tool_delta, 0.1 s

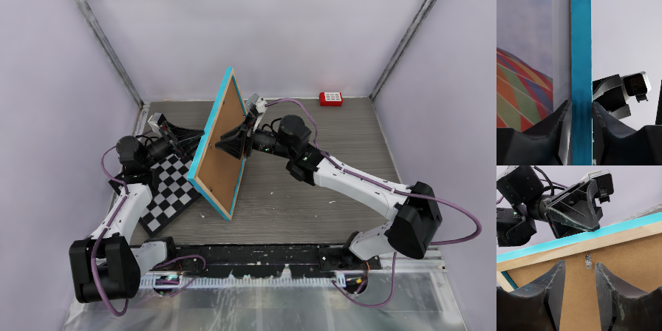R -85 519 377, -96 -7 28, 25 27 93, 30. L -151 539 411, 81 -8 58, -12 -99 3, 20. Camera 856, -2 87 50, 100 2 0

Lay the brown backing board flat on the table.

R479510502500487493499 L502500500500502499480
